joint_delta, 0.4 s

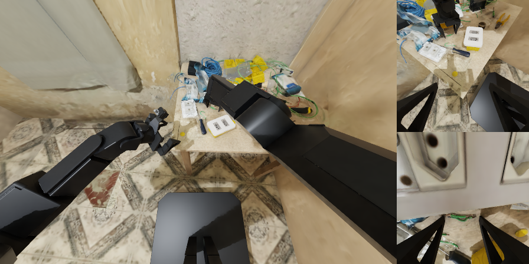R joints -56 -8 43 -22 -49 -46 66, 693 -72 12, 3 -1 -100, -42 -91 -1, 65. L joints 9 -41 -31 114 41 -15 -49, 462 123 129, 44 -60 -67, -82 -58 -1, 99. Torso joints 60. Base. Camera 218 22 552, 50 -1 -86, 0 -100 1

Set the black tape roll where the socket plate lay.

R499499500502500505494500 L500500500500500500500501 B500500500
